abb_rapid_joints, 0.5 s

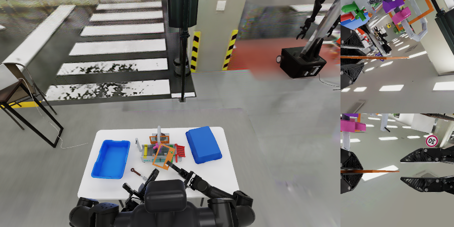R joints -17 -43 62 -92 71 6 -59, 375 -21 230, 42 75 51, -52 -26 81, 4. L joints -33 52 -113 -114 99 -71 -29, 325 59 221, 74 -61 27, -51 -26 82, 27. Camera -77 -35 1304, 64 -1 -77, -5 -100 -2
T_ROB_R: MoveAbsJ [-17.0,-42.7,62.5,-92.4,70.9,6.1,-59.1], vmax, fine, tool0;
T_ROB_R: g_MoveTo 4.1;
T_ROB_L: MoveAbsJ [-33.3,52.3,-112.5,-113.8,99.1,-70.8,-29.1], vmax, fine, tool0;
T_ROB_L: g_MoveTo 27.0;

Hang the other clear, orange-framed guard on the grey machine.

T_ROB_R: g_MoveTo 0.0;
T_ROB_L: MoveAbsJ [-35.2,50.5,-109.9,-113.7,98.6,-67.5,-25.5], vmax, fine, tool0;
T_ROB_L: g_MoveTo 26.0;
